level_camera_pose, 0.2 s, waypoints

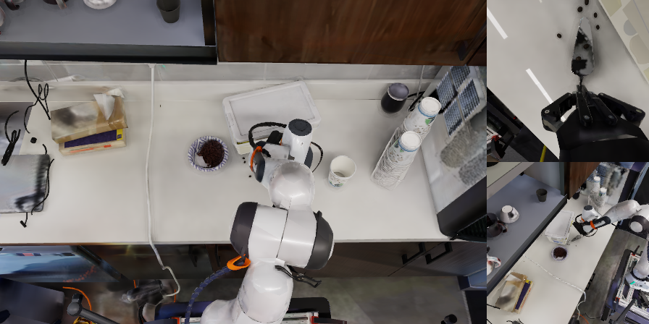R 154 1350 626, -5 100 0, 48 2 87, 7. Camera 1384, 0 89 45, 100 0 0
R538837406495600500548502587007

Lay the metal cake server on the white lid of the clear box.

R526828402494600502554502584000
